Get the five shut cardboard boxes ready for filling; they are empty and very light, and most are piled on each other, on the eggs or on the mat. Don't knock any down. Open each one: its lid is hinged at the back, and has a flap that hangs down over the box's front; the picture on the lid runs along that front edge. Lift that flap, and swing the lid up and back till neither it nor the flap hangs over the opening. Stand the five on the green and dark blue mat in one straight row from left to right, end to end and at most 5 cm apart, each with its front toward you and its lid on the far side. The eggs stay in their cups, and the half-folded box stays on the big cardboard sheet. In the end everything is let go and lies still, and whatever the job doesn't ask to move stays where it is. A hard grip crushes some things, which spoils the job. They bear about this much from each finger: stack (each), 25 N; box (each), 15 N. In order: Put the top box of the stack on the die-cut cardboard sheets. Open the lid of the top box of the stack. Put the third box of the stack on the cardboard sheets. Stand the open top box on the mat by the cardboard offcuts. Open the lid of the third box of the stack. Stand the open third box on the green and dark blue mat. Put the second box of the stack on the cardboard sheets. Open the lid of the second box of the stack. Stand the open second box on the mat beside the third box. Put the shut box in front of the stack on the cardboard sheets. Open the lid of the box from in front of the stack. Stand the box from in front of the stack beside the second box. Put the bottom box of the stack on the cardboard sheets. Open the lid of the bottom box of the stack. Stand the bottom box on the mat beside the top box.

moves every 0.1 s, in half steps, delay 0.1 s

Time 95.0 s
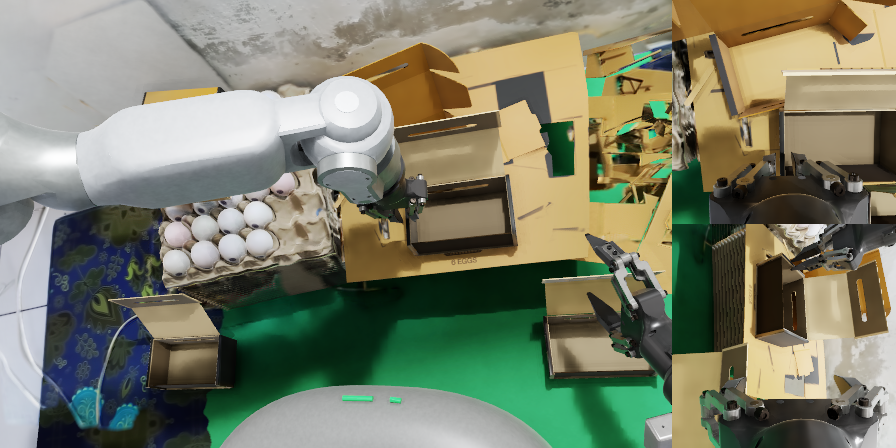C563 R519687301461548578499415552096e585580199 L463699325500600503600500501016e380591304

L498524498500500500494
L498516498500500500495
L498506498500500502495
hold
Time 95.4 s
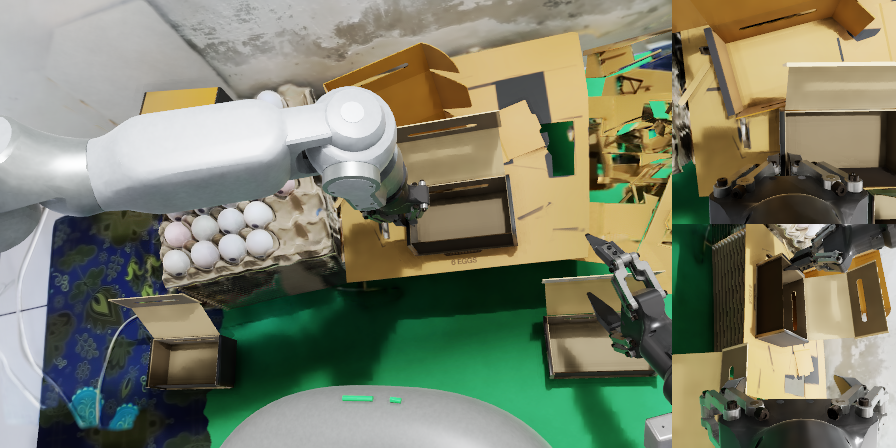C563 R519687301461548578499415552096e585580199 L463703325500600503600500501007e381593304

hold
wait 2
L496492500500500500507
L498484500
L500474500
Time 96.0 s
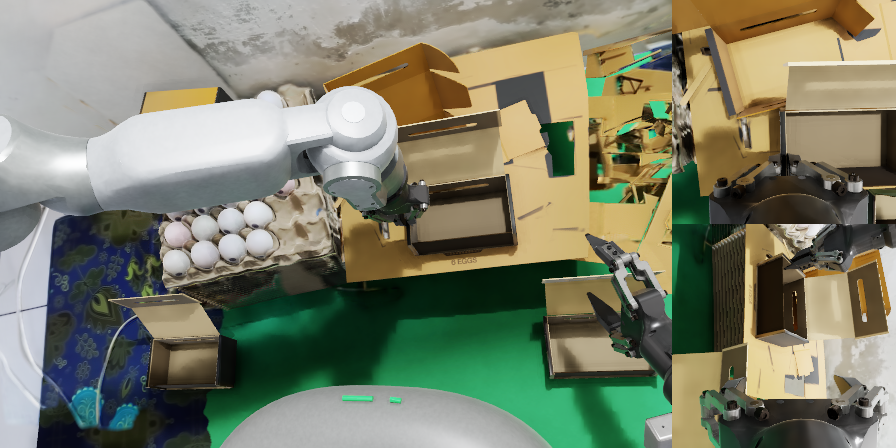C563 R519687301461548578499415552096e585580199 L462702325499600503600500501006e381593304

L504468500
L506478501
L506492499
L504498498
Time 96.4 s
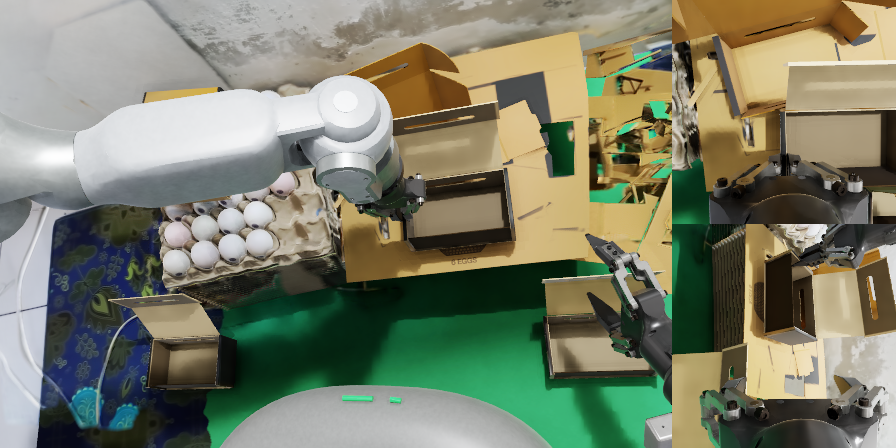C563 R519687301461548578499415552096e585580199 L462698325499600503600501501006e380591304

L504498498
L504498498
L502498498
hold
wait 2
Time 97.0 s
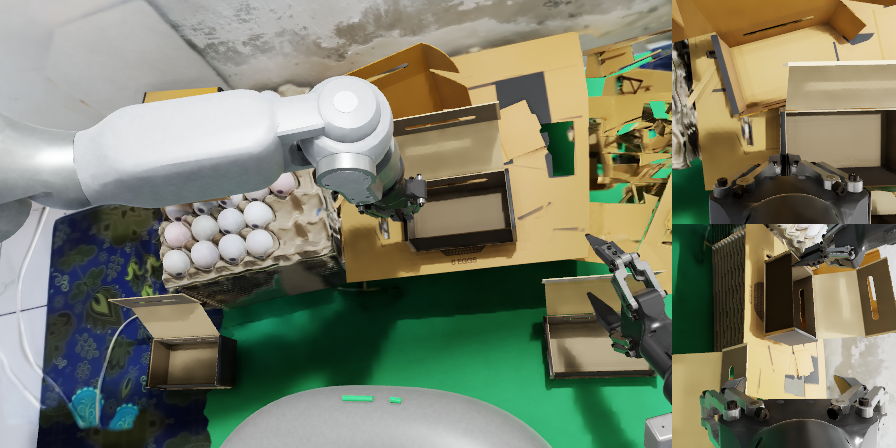C563 R519687301461548578499415552096e585580199 L462698325500600503600500501006e379590304

hold
L491488475
L483476449
L474474438
L468478439
L456488444
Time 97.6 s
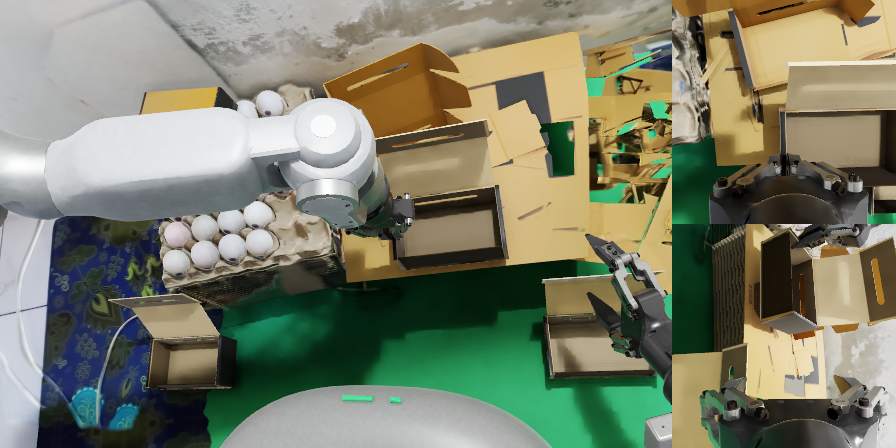C563 R519687301461548578499415552096e585580199 L458694316500600503600500502006e373589304

L451494447498504500500e455476492
L445500451e453474491
L444502457
L440510458
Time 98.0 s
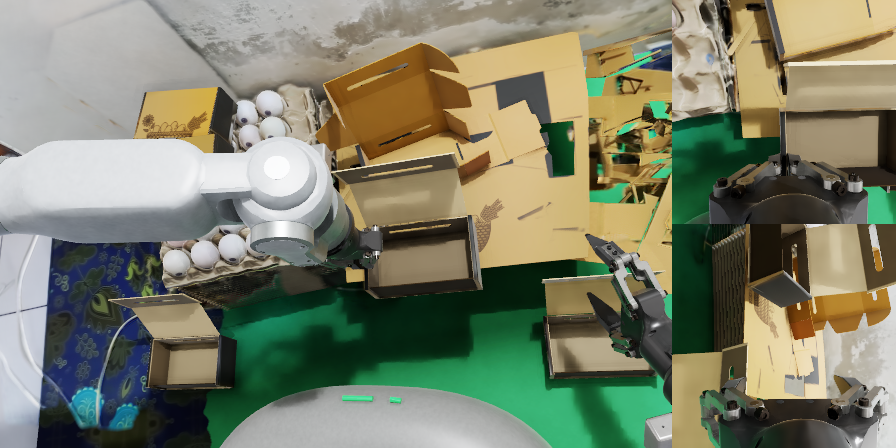C563 R519687301461548578499415552096e585580199 L448692306500600502600500501006e363585301

L440512460
L438514460
L438516460e456480480
L438520464e458478480
